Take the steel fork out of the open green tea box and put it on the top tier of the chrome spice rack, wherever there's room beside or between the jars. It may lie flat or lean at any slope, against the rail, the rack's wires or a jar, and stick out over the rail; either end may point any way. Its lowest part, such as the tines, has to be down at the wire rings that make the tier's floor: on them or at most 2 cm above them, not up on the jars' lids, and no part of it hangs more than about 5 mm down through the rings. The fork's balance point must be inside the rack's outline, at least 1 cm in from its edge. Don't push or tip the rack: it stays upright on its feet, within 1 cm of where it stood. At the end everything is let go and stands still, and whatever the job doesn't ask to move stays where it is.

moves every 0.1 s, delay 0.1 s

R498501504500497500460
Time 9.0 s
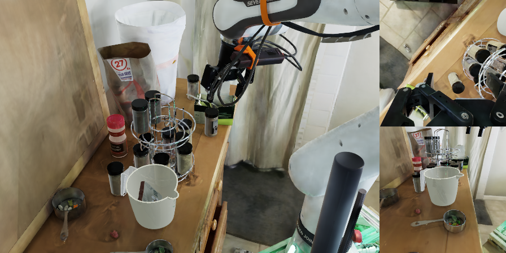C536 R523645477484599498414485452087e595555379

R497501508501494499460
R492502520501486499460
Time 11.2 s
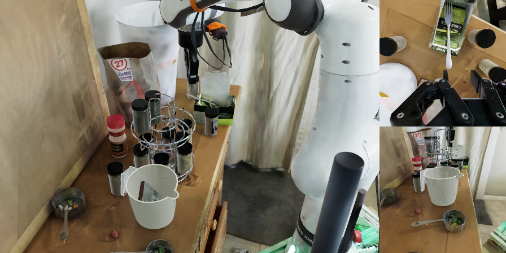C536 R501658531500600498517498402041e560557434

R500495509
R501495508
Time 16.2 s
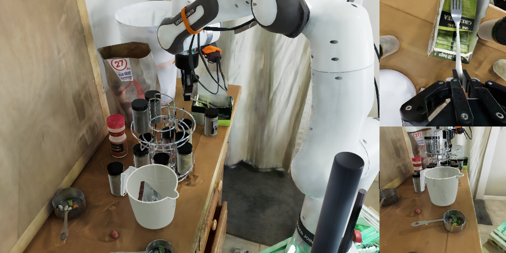C536 R496675531499600500512500401011e555561439

R485425495
R494409496
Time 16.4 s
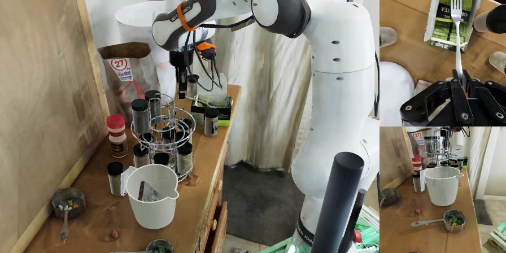C536 R492670529499600499512499401011e556560437

R500400496
R507410482502495497490
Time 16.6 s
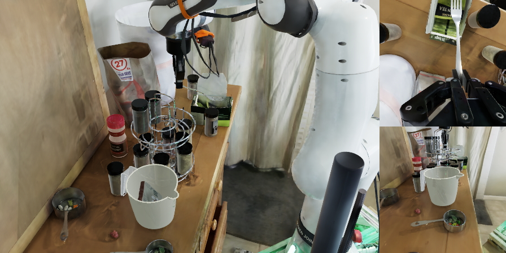C536 R491658528498600499512499401011e558558434

R512423469502490496490
R519445449503481495490
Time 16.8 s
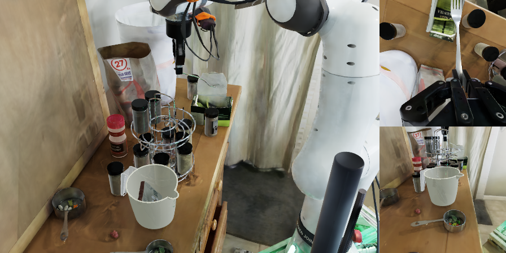C536 R491646525498600499514499401011e561555430

R526461436504475494490
R533475426505472494490
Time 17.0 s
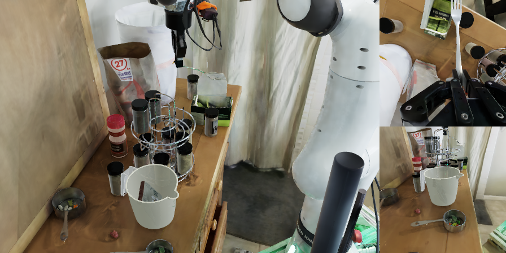C536 R492638518498600499522499403011e565553424

R537482420506470494490
R539489418506470494490
